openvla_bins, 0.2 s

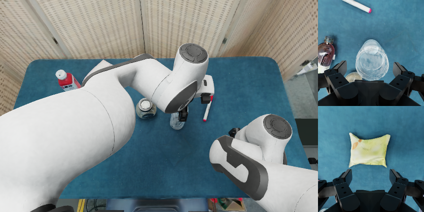R 292 180 769, 0 40 92, 3 92 -40, 70. L 83 6 749, 0 40 92, 2 92 -40, 85. Camera 879, 0 -39 -92

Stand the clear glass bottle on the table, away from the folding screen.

129 129 127 128 128 127 210 128 128 128 128 128 128 255
